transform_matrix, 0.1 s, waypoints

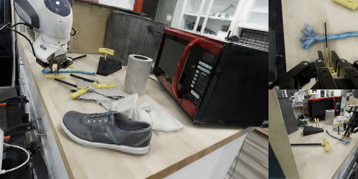R 332 110 31, 12 62 -78, 98 -18 1, 16. Camera 156 -648 303, 60 71 -38, 80 -57 18
matrix: 0.138 0.983 0.119 0.332 0.766 -0.182 0.616 0.110 0.628 0.006 -0.779 0.031; gripper: 0.016

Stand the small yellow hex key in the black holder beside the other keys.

matrix: 0.146 0.983 0.111 0.340 0.770 -0.183 0.611 0.115 0.621 -0.004 -0.783 0.018; gripper: 0.017
